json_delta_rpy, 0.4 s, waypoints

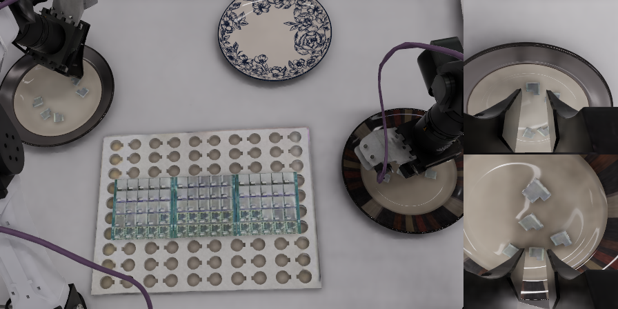R 314 -242 27, -11 20 -97, 89 45 -1, 26. L 485 390 46, 33 -19 -93, -45 -89 2, 28. Camera -2 5 854, 36 9 -93, 4 -100 -8

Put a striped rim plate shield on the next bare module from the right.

{"right": {"position": {"x": 0.9, "y": 0.9, "z": -4.3}, "rotation": {"roll": 0.0, "pitch": -0.5, "yaw": -0.6}, "grip": 0.29}, "left": {"position": {"x": 0.0, "y": -0.1, "z": 0.0}, "grip": 0.34}}
